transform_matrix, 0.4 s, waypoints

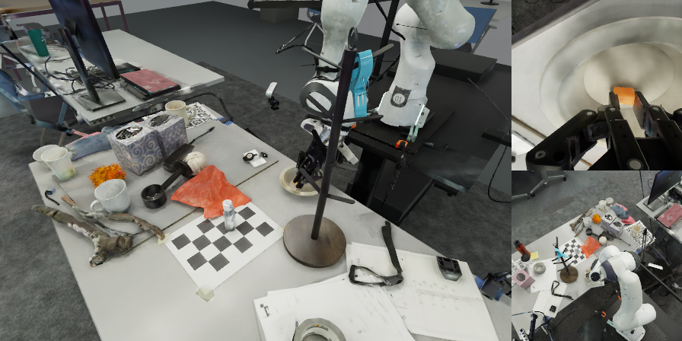R 487 -93 21, 36 -22 -91, 52 85 0, 20. Camera 1091 308 657, -55 -54 -64, -71 71 0
matrix: -0.772 0.523 0.361 0.487 0.475 0.852 -0.220 -0.093 -0.422 0.001 -0.906 0.021; gripper: 0.020

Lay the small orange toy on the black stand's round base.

matrix: -0.778 0.514 0.361 0.496 0.467 0.858 -0.215 -0.076 -0.420 0.002 -0.907 0.084; gripper: 0.000
